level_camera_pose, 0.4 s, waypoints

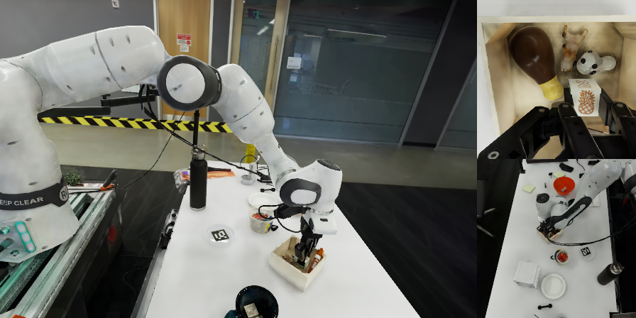R 276 578 583, 1 100 -1, 70 0 71, 30. Camera 615, 4 38 92, 99 -10 0
R569644396501600499570500571030

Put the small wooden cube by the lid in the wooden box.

R569645396501600500570499571000
